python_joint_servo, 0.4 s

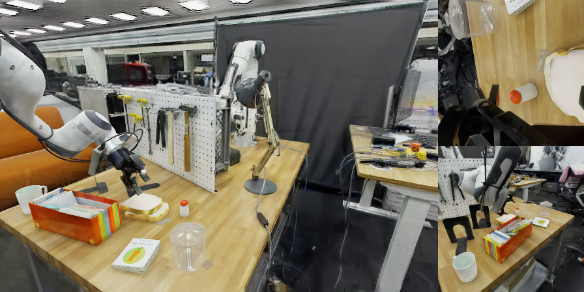R joints 46 57 -26 -84 -23 108 44, 612 101 109, -6 -79 -61, 9 61 -79, 87. Camera 141 -463 486, 83 46 -30, 49 -87 1
arm.servo_j([0.795, 0.995, -0.456, -1.464, -0.406, 1.886, 0.761])
arm.gripper.move(0.087)

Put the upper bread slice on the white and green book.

arm.servo_j([0.856, 0.975, -0.436, -1.483, -0.506, 1.968, 0.669])
arm.gripper.move(0.086)
